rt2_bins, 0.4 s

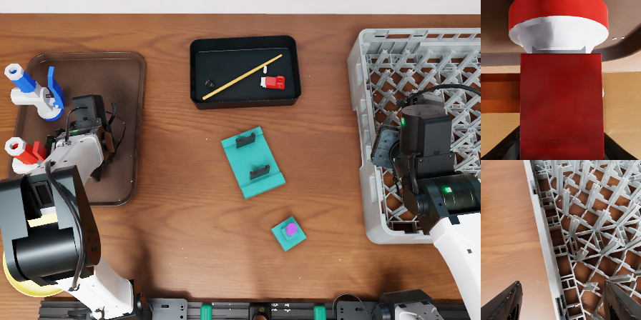R 324 -247 210, 68 -16 -72, -22 -98 1, 52. L 305 468 88, -2 86 -50, -100 -2 1, 37. Camera 29 38 898, 34 1 -94, 1 -100 0

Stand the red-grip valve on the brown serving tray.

0 128 128 128 128 128 128 107 129 127 120 128 128 128 255
